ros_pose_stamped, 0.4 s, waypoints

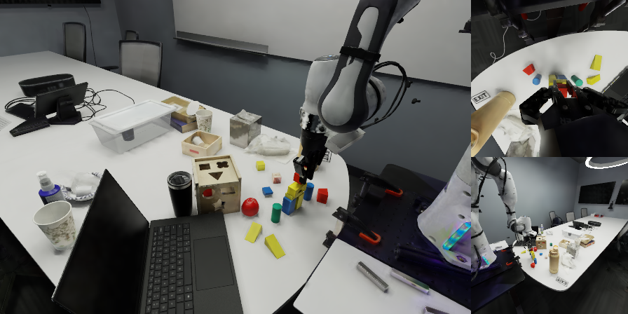R 352 -19 146, -1 1 -100, 13 99 0, 29. Camera 120 598 609, 54 -65 -54, -76 -65 2
pose: {position: {x: 0.3521, y: -0.0186, z: 0.1456}, orientation: {x: -0.063, y: -0.998, z: -0.003, w: 0.007}}
gripper: {position: 0.0294}

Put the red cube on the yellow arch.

pose: {position: {x: 0.3598, y: -0.0194, z: 0.1412}, orientation: {x: -0.063, y: -0.998, z: -0.004, w: -0.001}}
gripper: {position: 0.0000}
